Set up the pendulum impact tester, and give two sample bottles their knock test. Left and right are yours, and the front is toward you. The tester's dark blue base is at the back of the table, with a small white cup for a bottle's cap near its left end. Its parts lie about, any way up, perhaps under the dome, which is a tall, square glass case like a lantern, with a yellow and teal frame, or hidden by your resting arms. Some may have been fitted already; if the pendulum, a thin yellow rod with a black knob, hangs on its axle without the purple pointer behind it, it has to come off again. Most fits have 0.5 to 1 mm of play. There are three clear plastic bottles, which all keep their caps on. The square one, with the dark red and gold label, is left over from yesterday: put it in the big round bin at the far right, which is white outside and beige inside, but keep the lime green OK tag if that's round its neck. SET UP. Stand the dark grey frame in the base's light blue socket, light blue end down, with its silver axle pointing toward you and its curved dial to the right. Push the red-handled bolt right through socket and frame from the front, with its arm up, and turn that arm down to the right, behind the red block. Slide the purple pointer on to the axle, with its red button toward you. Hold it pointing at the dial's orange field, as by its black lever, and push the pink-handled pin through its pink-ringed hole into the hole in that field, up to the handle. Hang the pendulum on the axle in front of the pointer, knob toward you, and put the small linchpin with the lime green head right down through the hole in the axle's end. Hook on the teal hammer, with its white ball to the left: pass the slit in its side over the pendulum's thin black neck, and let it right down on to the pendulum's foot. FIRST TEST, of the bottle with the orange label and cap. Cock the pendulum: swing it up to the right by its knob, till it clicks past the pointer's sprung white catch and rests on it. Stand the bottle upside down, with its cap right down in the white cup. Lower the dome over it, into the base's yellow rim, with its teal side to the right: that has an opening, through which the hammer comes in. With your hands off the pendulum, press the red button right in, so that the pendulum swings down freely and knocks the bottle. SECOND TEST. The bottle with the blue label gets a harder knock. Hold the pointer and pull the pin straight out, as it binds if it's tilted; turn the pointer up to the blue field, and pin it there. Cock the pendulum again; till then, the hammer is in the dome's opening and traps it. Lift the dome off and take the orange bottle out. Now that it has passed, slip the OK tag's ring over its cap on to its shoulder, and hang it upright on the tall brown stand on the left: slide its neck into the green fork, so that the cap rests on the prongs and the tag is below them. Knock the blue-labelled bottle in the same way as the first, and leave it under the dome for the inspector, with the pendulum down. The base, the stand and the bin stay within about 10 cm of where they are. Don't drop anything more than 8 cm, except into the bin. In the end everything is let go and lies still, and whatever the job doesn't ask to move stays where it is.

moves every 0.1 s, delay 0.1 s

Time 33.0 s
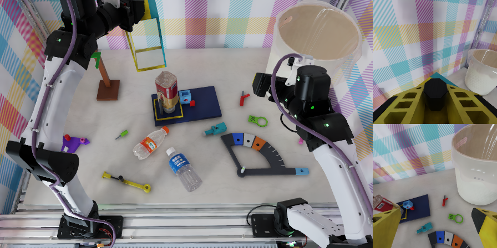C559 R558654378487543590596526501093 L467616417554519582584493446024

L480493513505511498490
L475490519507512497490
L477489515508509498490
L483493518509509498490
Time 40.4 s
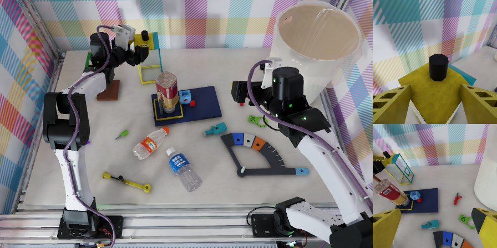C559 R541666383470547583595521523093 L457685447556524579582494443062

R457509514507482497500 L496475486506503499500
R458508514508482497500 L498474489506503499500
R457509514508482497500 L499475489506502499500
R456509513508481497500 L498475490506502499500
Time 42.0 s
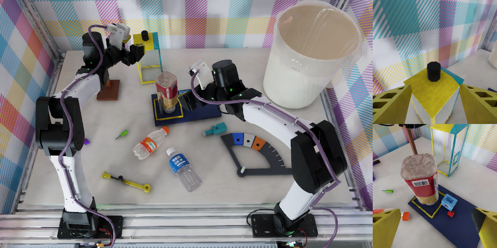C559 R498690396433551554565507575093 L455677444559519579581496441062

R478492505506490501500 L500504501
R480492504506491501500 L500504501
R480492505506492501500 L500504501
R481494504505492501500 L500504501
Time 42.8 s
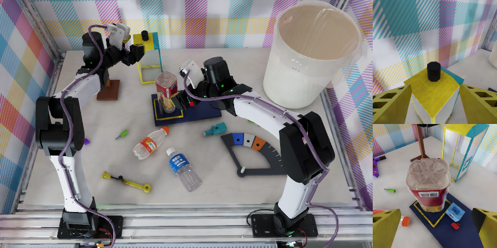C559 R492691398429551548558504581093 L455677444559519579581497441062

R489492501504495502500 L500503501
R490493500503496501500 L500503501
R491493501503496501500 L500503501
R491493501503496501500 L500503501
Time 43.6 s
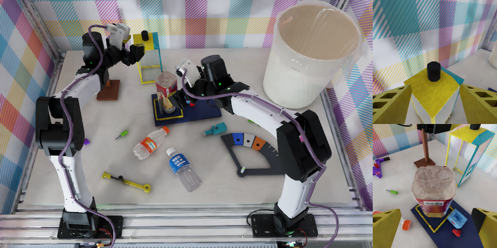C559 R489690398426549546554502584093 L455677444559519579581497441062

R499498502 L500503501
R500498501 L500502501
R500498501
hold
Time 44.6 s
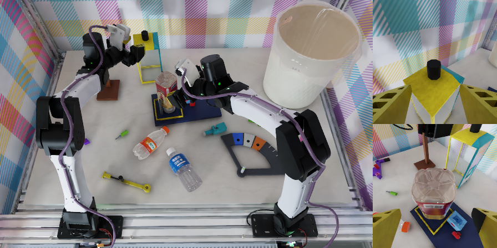C559 R487690400426548547554502584093 L455679444559520579581496441062

R482513508499496500500
R487509504499497500500
R489506503
R490503503
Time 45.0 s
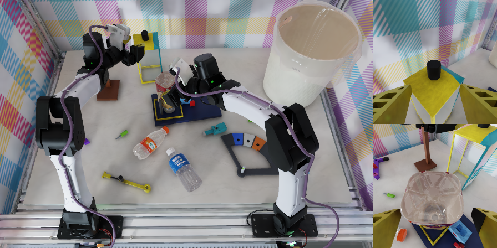C559 R483694402425549544552502586093 L455678444559520579581496441062

R490504504
R493505502
R494506502
R495505503
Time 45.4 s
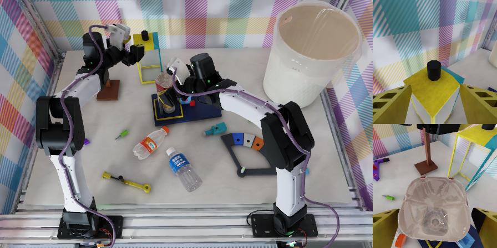C559 R481695403424548544551502586093 L455678444559520579581496441062

R493505504
R493506504
R495506502
R498505501
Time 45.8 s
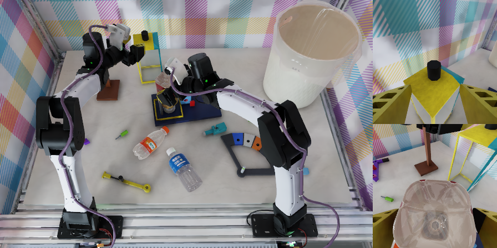C559 R479696404424548543550502587093 L455678444559520579581496441062

R500503501
R500502501
R500503501
R500503501
R500503501
R500502501
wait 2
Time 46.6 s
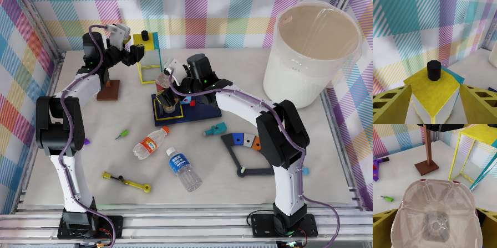C559 R478696404424548543550502587093 L455678444559520579581496441062

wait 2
R501501501500501500494
R501501500500500500494
R501501500500500500488
R501501500500500500488
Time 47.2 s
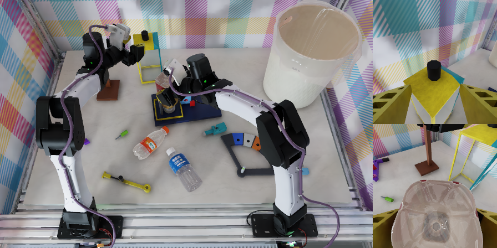C559 R478696404423548543550502587083 L455678444559520579581496441062

R501501500500500500488
R501501500500500500488
R501501500500500500488
R501501500500500500488
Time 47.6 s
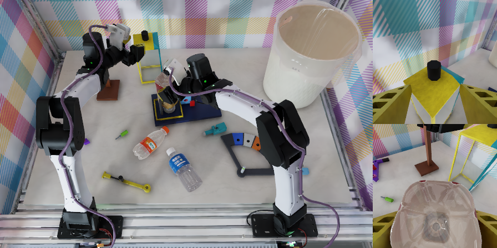C559 R478696404423548543550502587066 L455678444559520579581496441062

R501501500500500500488
R501501500500500500488
R501501500500500500488
R501501500500500500494
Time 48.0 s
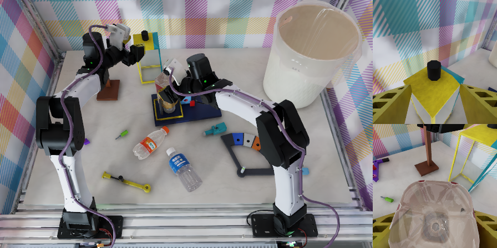C559 R478696404423548543550502587063 L455678444559520579581496441062

R501501500500500500494
R501502500500500500494
R501502500499500500504
R501502500
R501502500
R501502499
R500502499
R500502499
R500502499
R501502499
hold
R500502499
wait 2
R501490499
R501479499
R502462499
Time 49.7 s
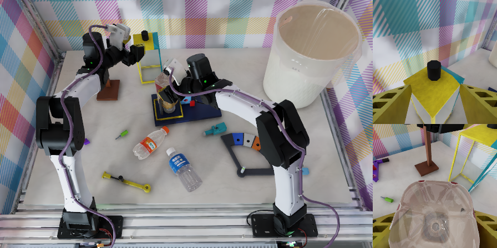C559 R478696404423548543550502587064 L455678444559520579581496441062

R504445499
R513430500502501500500
R522424500504501500500
R537419502508502499500
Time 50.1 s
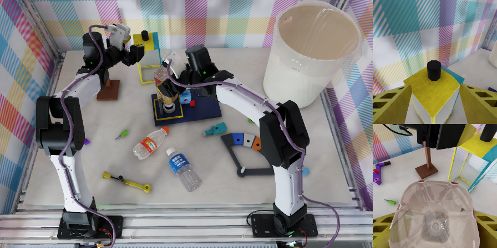C559 R479686406425550543551504586064 L455678444559520579581496441062

R532431499508501500500
R537429497510501499500
R541430492511500497500
R548425491512501496500
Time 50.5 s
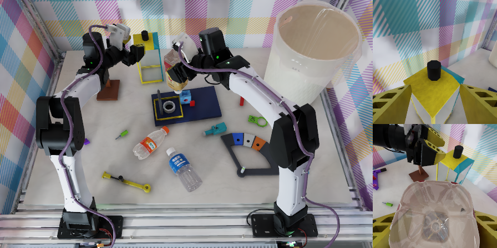C559 R489673410428549549556499583064 L455678444559520579581496441062

R538435489511500497500
R540431485512500497500
R543432481512499496500
R550430477513500495500
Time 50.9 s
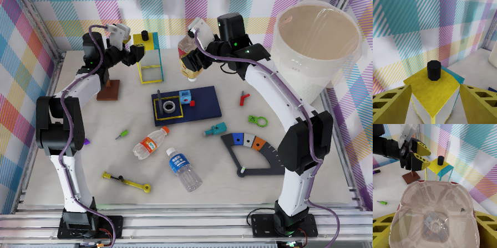C559 R501659411431548555559492580064 L455678444559520579581496441062

R539440477511499496500
R541437473512500496500
R541437467512499495500
R548435462512500494500
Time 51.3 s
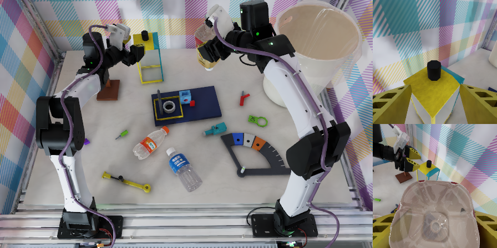C559 R514646409436546561562484577064 L455678444559520579581496441062

R538445466511499496500
R540445462512500495500
R541447458512500493500
R544450461512501492500
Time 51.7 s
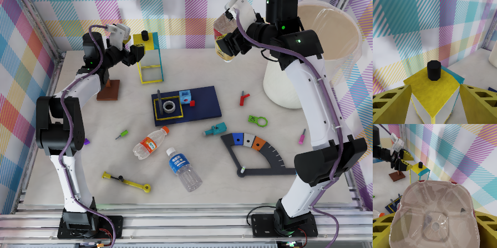C559 R527634404441544567564475573064 L455678444559520579581496441062

R547451464513502491500
R544456465514502490500
R528467469511499492500
R528474477511500491500
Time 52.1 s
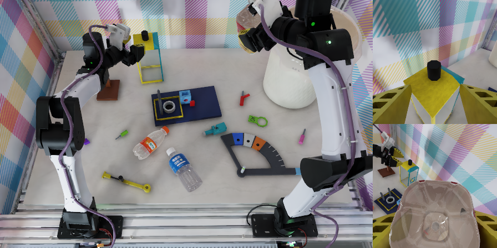C559 R542625400448541575567464565064 L455678444559520579581496441062

R533475485512501489500
R540473490514503488500
R539475496515504487500
R535479502515503487500
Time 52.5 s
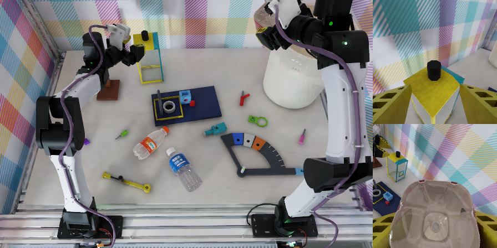C559 R554624402457541581567454559064 L455678444559520579581496441062

R532481509515503486500
R523482507513501489500
R523489513512501489500
R525496520511502489500
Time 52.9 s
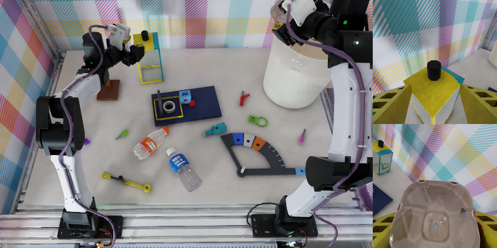C559 R563622405464537586565444551064 L455678444559520579581496441062

R530502527510504488500
R522500522509502490500
R523498521509503489500
R527496520510504488500
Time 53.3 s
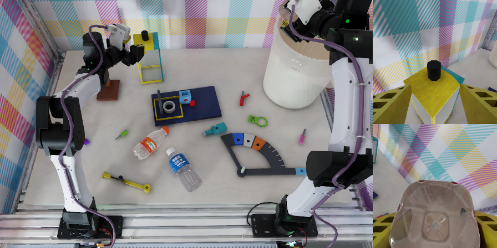C559 R571627414469536588562438547064 L455678444559520579581496441062

R534497523511505487500
R528497518509504489500
R529501518509504489500
R530501518509504488500
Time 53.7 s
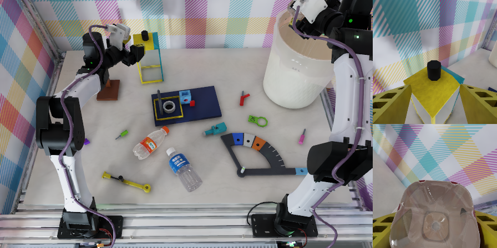C559 R580630420476534591560431542064 L455678444559520579581496441062

R536503520509505487500
R528498515509504489500
R521505511508503490500
R515509507507502491500
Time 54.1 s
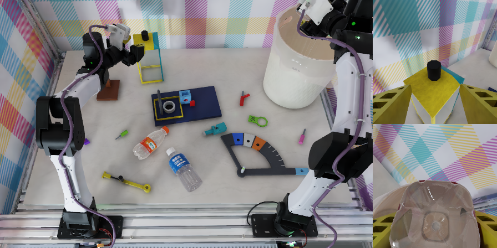C559 R589636426482533593557426537064 L455678444559520579581496441062

R514508505507502491500
R514499501509503491500
R511485499510502492500
R507481496510502493500
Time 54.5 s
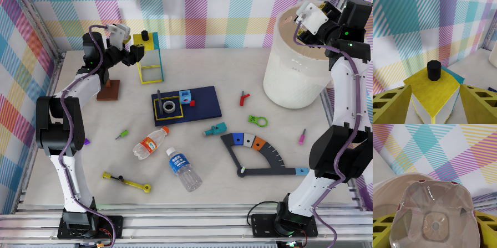C559 R592648429484536592555426539064 L455678444559520579581496441062

R505478494510501493500
R504482493509501494500
R503481491508501494500
R503476490509501494500
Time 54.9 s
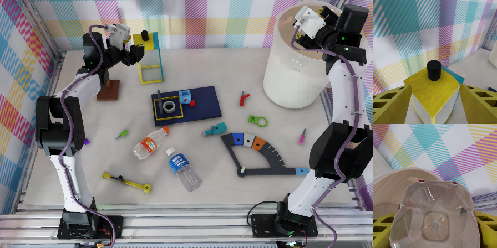C559 R592652430484535592555425538064 L455678444559520579581496441062

R503474490509501494500
R502474489510501494500
R503472489509501494500
R503470490509501494500
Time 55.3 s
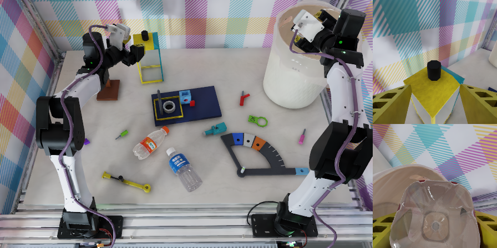C559 R592655430484535592554425538064 L455678444559520579581496441062

R503467491509501494500
R503468490509501495500
R503469490508501495500
R502469490508501495500
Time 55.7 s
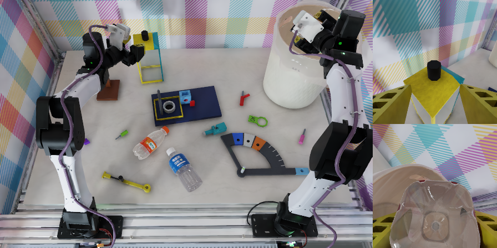C559 R593654430484534593554424537064 L455678444559520579581496441062

R502472491507501495500
R501480494505501497500
R501491498502500498500
R501500501
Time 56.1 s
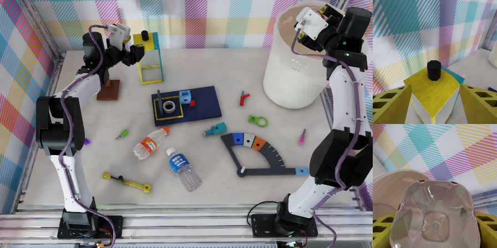C559 R593646427486528595551420531064 L455678444559520579581496441062

R501503502
R501503502
R500503502
R500503502
R500503502
R500503502
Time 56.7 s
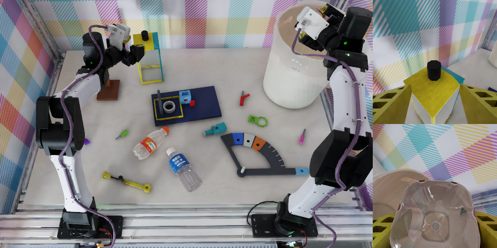C559 R593645427486527595550419530064 L455678444559520579581496441062

R500504502
R500506502
R500507502
R500507502
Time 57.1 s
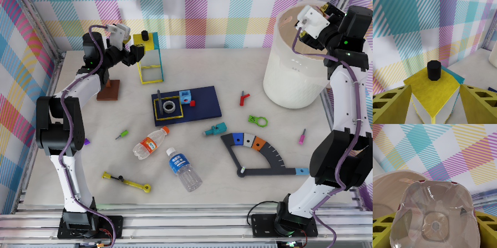C559 R593645427486527595550419530064 L455678444559520579581496441062

R500505501
R499503500
hold
R499500500501500500530
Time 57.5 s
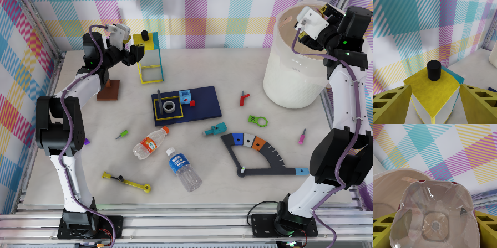C559 R593646428486529595551420531064 L455678444559520579581496441062

R499499500501500500530
R500499500501500500517
R500499500
R499499500
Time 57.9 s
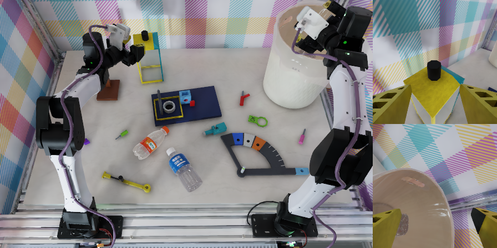C559 R593646428486529595551420532092 L455678444559520579581496441062

hold
hold
hold
hold
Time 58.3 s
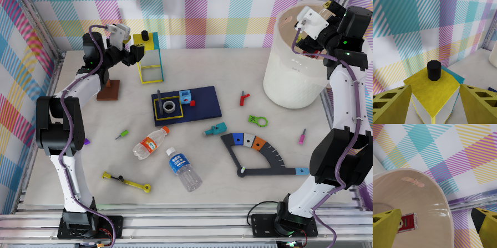C559 R593646428486528595550419531092 L455678444559520579581496441062

hold
hold
R500502499
R500503499
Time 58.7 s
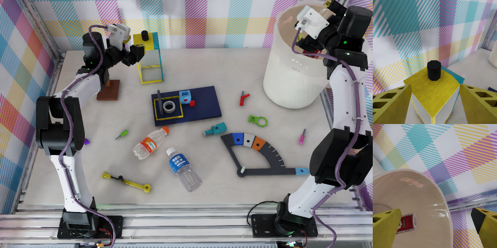C559 R593646428486527595550419531092 L455678444559520579581496441062

R500502499
hold
R500498499
R500498499
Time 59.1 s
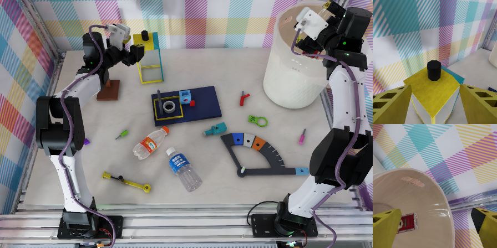C559 R593647428486528595550419531092 L455678444559520579581496441062

R500498499
R500498499
R501496491
R501494483
R502490471
R504484463
R502486456498499500500
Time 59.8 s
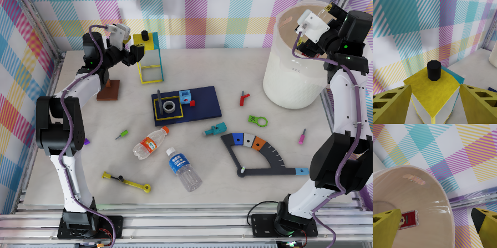C559 R595645422489527596551419529092 L455678444559520579581496441062

R497494453494498500500
R493503460491496500500
R487517461486495500500
R484527461481494500500
